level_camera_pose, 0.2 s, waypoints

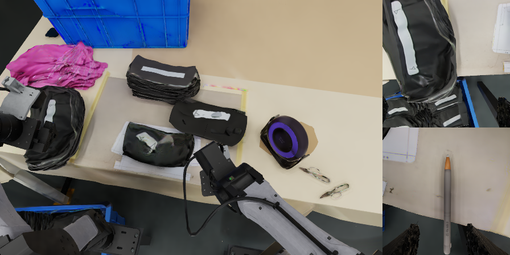R 72 695 169, -5 95 29, 99 2 12, 43. L -375 516 246, -3 92 40, 96 14 -25, 93. Camera 752, 0 90 44, 100 0 0
R518674292495595529599502512043 L406629311497592540596514475093

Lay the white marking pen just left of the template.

R518674293497595532599500510042 L404626316497589546598512483094
